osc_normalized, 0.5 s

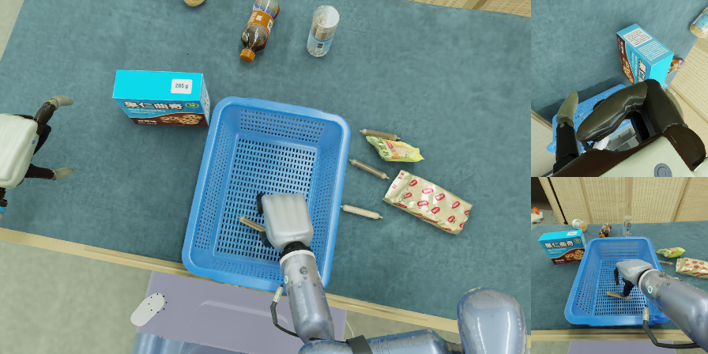R 303 13 50, -21 60 -77, 95 32 -1, 33, tips -30 99 112, -48 126 134, -43 83 84, -52 90 63, -65 85 49. L 360 367 181, 46 -52 -72, 86 4 52, 106, tips 14 67 141, 28 160 148, 27 82 90, 50 87 92, 55 81 62. Camera 223 10 805, 22 2 -97, 21 -98 3

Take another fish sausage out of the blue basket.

[-0.025, 0.034, -0.067, -0.015, 0.021, -0.015, 0.21, 0.000, 0.000, 0.000, 0.000, 0.000, 0.000, 0.000, 0.000, 0.000, 0.000, 0.000, 0.000, 0.000, 0.000, 0.000, 0.000, 0.000, 0.000, 0.000, 0.000, 0.000, -1.00, 0.000, 0.000, 0.000, 0.000, 0.000, 0.000, 0.000, 0.000, 0.000, 0.000, 0.000, 0.000, 0.000, 0.000, 0.000]
